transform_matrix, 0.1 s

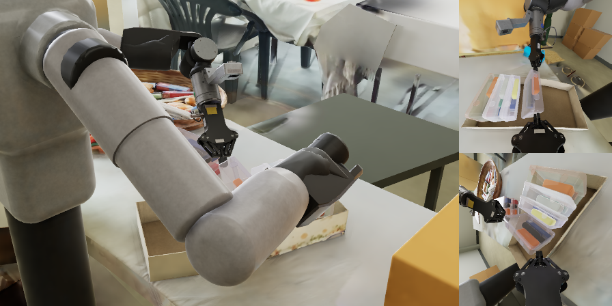R 335 -204 128, 8 64 -76, 20 -76 -62, 0. L 388 -32 128, -30 -70 -65, -95 27 15, 0. Camera -326 -899 818, 55 66 -51, 76 -64 0
right matrix: 0.977 0.199 0.076 0.335 0.104 -0.758 0.644 -0.204 0.186 -0.622 -0.761 0.128; gripper: 0.000
left matrix: -0.070 -0.950 -0.303 0.388 -0.660 0.272 -0.700 -0.032 0.748 0.151 -0.646 0.128; gripper: 0.000

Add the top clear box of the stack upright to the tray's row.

right matrix: 0.976 0.201 0.080 0.351 0.095 -0.729 0.678 -0.196 0.194 -0.655 -0.731 0.111
left matrix: -0.074 -0.946 -0.316 0.396 -0.653 0.285 -0.702 -0.042 0.754 0.155 -0.639 0.106
